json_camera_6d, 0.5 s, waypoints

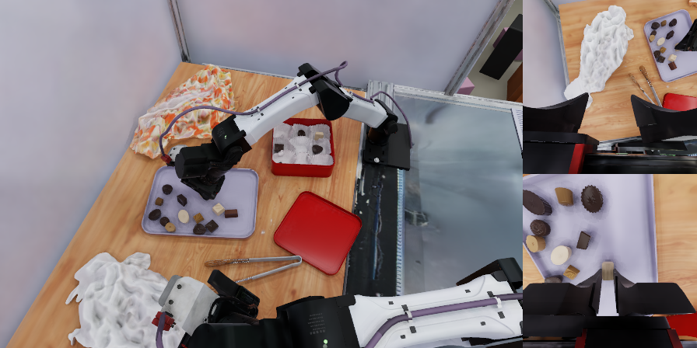R -158 51 920, -50 35 79, 29 -79 54, 22. L -88 255 534, -70 11 71, 39 -77 51, 86. Camera 817, -1 -55 -83
{"right": {"position": [-0.158, 0.051, 0.920], "rotation": [-0.814, -0.499, -0.298, 0.290, -0.793, 0.536], "gripper": 0.022}, "left": {"position": [-0.088, 0.255, 0.534], "rotation": [-0.598, -0.632, -0.493, 0.393, -0.767, 0.507], "gripper": 0.086}}

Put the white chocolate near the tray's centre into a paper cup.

{"right": {"position": [-0.151, 0.032, 0.897], "rotation": [-0.829, -0.482, -0.282, 0.290, -0.803, 0.520], "gripper": 0.015}, "left": {"position": [-0.088, 0.254, 0.534], "rotation": [-0.598, -0.632, -0.493, 0.393, -0.767, 0.507], "gripper": 0.086}}
